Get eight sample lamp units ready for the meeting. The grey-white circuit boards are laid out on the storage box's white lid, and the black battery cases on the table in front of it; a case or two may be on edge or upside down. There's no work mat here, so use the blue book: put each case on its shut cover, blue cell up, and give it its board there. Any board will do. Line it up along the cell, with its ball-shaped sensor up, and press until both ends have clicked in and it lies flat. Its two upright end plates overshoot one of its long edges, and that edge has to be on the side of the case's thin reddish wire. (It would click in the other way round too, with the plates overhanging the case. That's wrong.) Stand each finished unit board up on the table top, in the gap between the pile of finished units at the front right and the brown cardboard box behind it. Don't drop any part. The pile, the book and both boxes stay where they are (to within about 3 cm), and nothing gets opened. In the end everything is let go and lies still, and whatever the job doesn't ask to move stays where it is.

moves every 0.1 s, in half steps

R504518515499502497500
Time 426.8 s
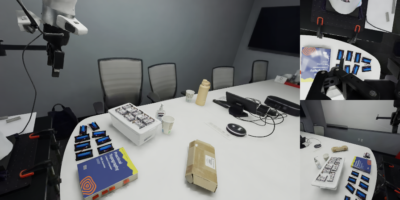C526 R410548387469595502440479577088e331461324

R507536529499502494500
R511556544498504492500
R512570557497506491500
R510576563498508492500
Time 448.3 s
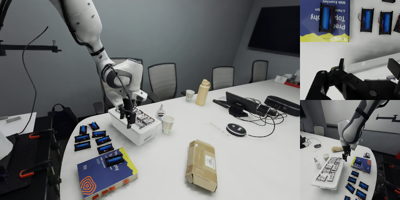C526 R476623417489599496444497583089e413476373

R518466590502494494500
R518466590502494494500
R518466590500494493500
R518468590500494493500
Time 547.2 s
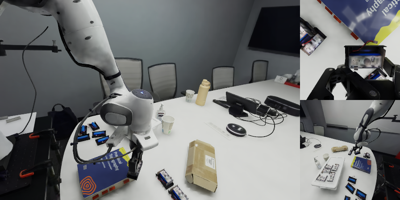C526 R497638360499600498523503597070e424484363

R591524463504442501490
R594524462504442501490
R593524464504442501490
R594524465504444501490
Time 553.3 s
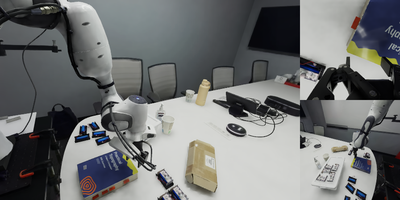C526 R491650377499600501415499552066e430491359

R402474551497474501500
R402474551497474501500
R406474549497476501500
R404472551497476501500
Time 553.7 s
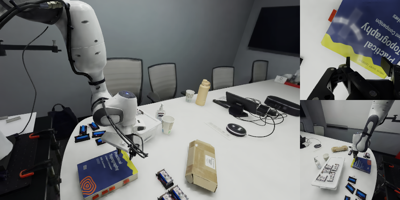C526 R480650386499600501409499541066e427488364

R404472551497476498500
R407472550497478498500
R407474548497478498500
R408474546496480499500
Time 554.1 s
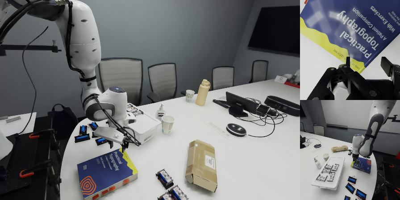C526 R468650396499600501404499530066e423486370

R411474541496480499500
R412474544497480498500
R412474544497480498500
R413476542497482498500
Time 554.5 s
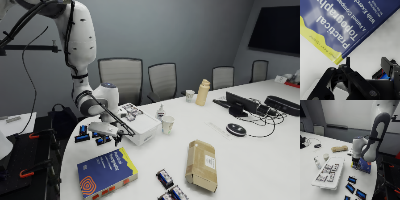C526 R457649405499600501402499518066e419484376

R412476544497482498500
R412476544497480498500
R415476543497480498500
R415476543497480498500
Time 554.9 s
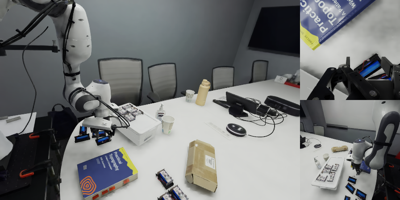C526 R445649414499600501400499507066e415483384

R416476544497480498500
R417476543497482498500
R417476543498482499500
R416476544498482499500
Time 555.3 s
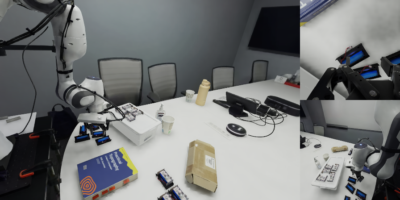C526 R434649423499600500400499496066e409483390

R418476541498482499500
R417478543498480499500
R416478544499480497500
R419478544499480497500
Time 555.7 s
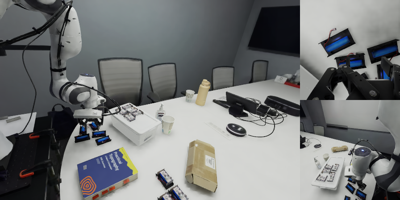C526 R423649432499600500401499485066e403483396

R418480546499482497500
R419484544497482498500
R426486541497482498500
R448486527497488498500
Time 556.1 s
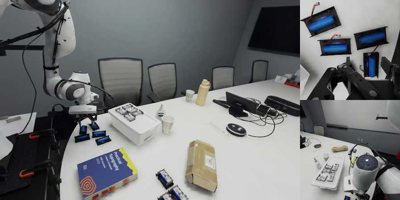C526 R411649440499600501403499475066e396482401

R459498521497490498500
R471506514497492498500
R474514509497494498500
R477520509497494498500
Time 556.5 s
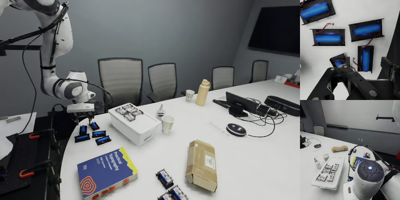C526 R406649444499600501405500470066e393483404

R480520508
R483518508
R485516507498498499500
R489512505
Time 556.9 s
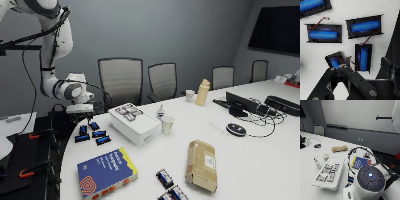C526 R404652445499600500405499468066e392485407

R492512502
R494514498
R494514498
R495510497
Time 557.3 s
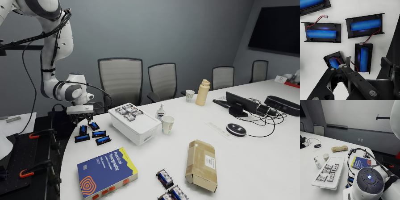C526 R403654446499600500405499467066e392487408

R497506498
R497502498
R497500498
R496498495
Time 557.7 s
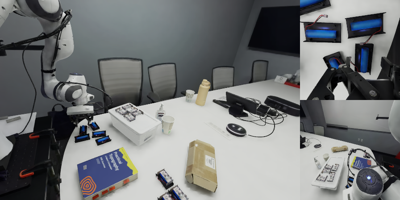C526 R403654446499600500405499467066e392488408

R496498495
R496498495
R496498495
R498498496
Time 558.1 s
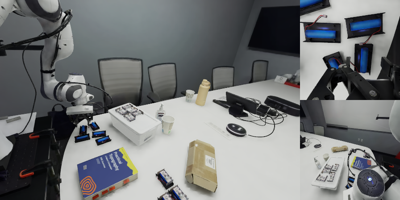C526 R403655446500600500405500468066e391488409

R498498496
R499498497
R499498497
hold
R497516501
R498530503
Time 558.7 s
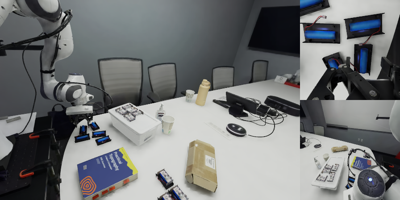C526 R403655445500600500405500468066e391488409

R498532503
R498540506
R502542508
R504540512
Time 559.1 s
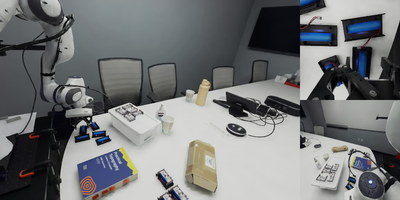C526 R402658444500600500405499468066e392491411

R504538512
R504530512
R505526511
R505526511
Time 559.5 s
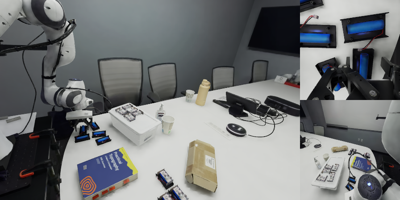C526 R402662444500600500405499468066e392495413

R505524511
R505518511
R503512509
R503508507
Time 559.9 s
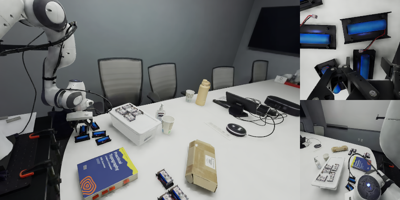C526 R402664445500600500405499468066e392496414

R504504505
R504504505
R502504504
R501504506
R501504506
R501504506
R502504504
R502504504
R502504501
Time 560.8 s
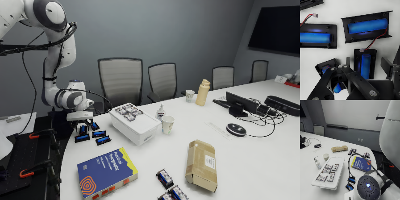C526 R402664445500600500405500468066e392497414

hold
hold
hold
hold
hold
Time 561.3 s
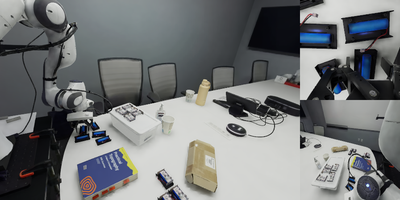C526 R402665445500600500405500468066e392497414

R500498500500500500460
R500498500500498500460
R500498500500498500460
R500498500500498500460
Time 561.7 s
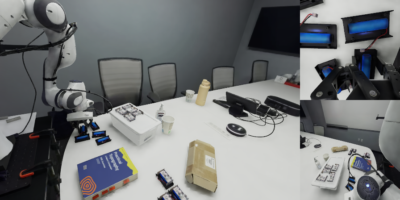C526 R402665445500600500405500468044e392497414

R500498500500498500460
R500498500500498500460
R501474498500498500460
R502452497500498500460
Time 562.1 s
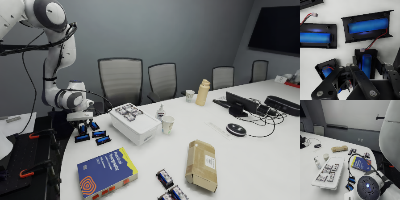C526 R402664445500600500405500468043e392496414

R515430486
R523410470
R539412447
R550418430
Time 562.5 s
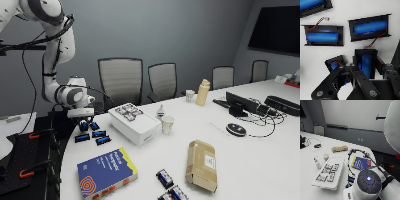C526 R406657444501600501405501469043e393490409

R558436419
R560450415
R559462414
R559470417
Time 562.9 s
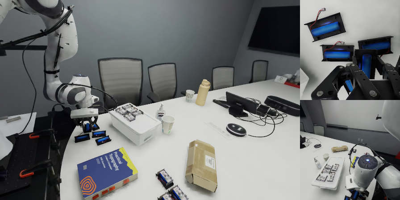C526 R416652434501600500405501469043e399485401

R558474419
R559474421
R559474424
R560474427
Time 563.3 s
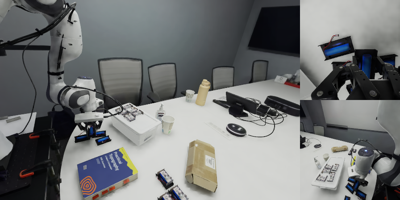C526 R426651423500600500405500469043e406484395

R560474427
R561474425
R559474424
R559474424
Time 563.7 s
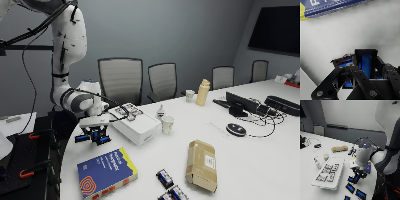C526 R436650414501600500405501470043e412483387

R556474425
R557476428
R557476430
R560476434
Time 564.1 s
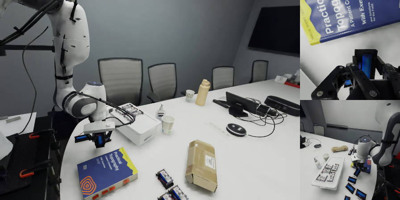C526 R445649403501600500405501470043e417482378

R561476435
R564476435
R564478435
R564478435
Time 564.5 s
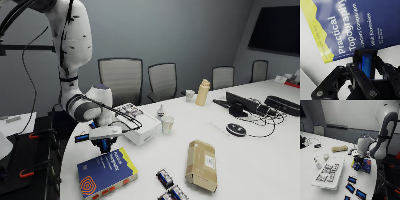C526 R455648393500600500405500470043e421482368

R564480435
R564482435500494500490
R563488439500494500490
R556494446499494502490
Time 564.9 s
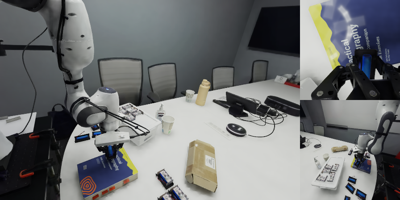C526 R465647383501600500405501470043e423482360

R547500457499494502490
R533502474499494502490
R521514483501494503490
R514520490501494503490
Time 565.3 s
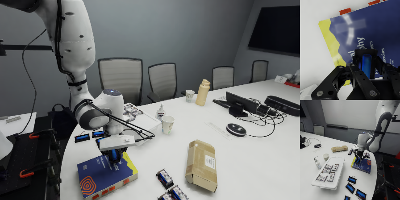C526 R470647379501600500405501470043e424483356

R513524492501494503490
R512524489501494503490
R512522489501494503490
R510520490500494500490
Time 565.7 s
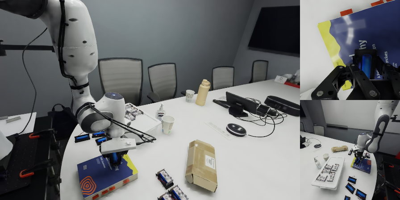C526 R471650378500600500405500470043e426486356

R504520491500494500490
R502518494500494500490
R502514494
R506508495
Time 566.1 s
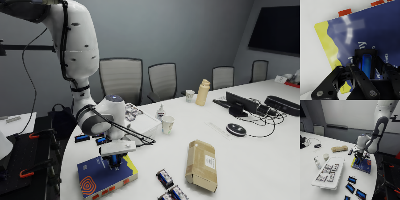C526 R470652377499600500405499469043e428487356

R508504496
R508502496
R508500496
R506500495
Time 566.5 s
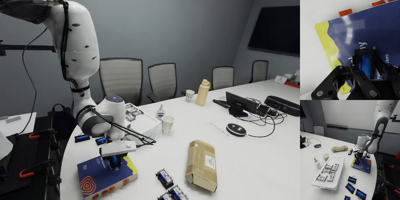C526 R470652377500600500405500468043e428488356

R505502496
R504502498
hold
hold
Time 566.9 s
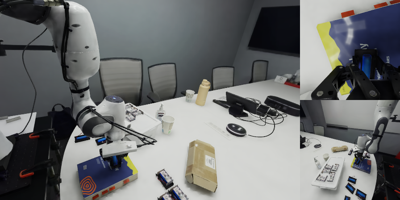C526 R471653377500600500406500467043e428488355

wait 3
R498498503
R498498503
R498498503
hold
hold
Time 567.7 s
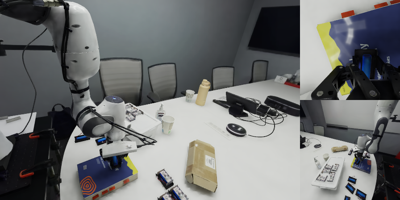C526 R471653377500600500406500467043e428488355

hold
hold
hold
R498498499500500500518
R498498499500500500518
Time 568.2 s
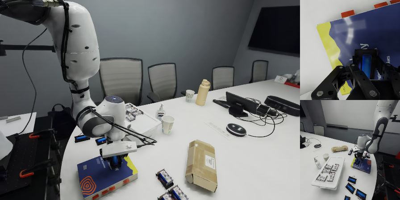C526 R471653377500600500405500468046e428488355

R498498499500500500518
R498498499500500500512
R498476503
R497452508
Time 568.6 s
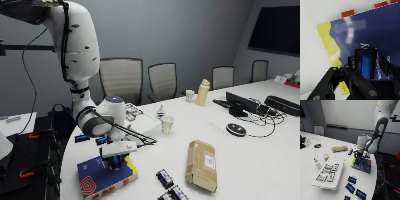C526 R471652377501600501405501468061e428488355

R495436528500508500500
R491424542499516502500
R485428557496522502500
R479434570495526504500
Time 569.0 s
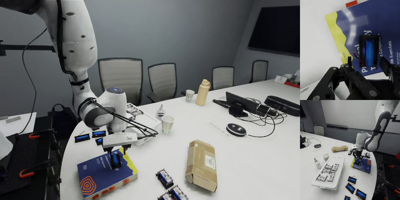C526 R472644385502600502404502474061e424483355

R477446576495528504500
R476454581495530504500
R476458581495530504518
R479462580495530504518
